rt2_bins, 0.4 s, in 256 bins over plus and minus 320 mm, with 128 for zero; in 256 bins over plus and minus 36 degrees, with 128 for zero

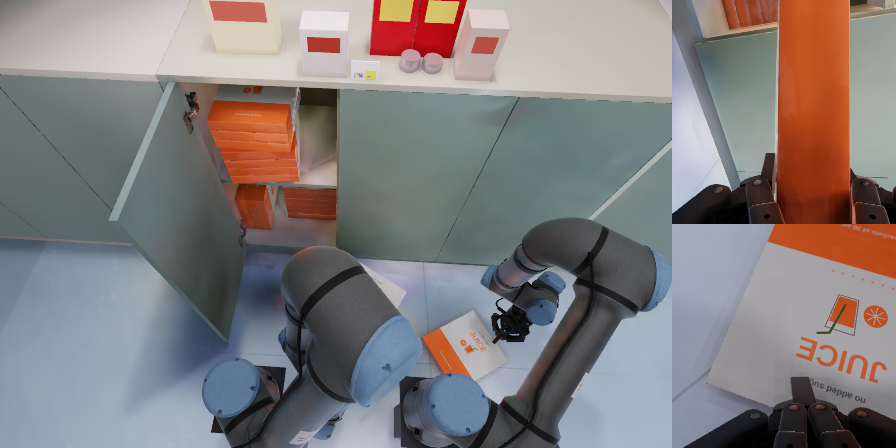R 281 -535 75, -39 32 -86, 64 77 0, 0. L 233 -17 370, 94 -22 -26, 23 -16 96, 41. Camera -111 7 1454, 51 3 -86, 7 -100 0

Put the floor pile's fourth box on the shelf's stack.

0 128 128 128 128 128 128 255 155 137 165 97 102 165 251
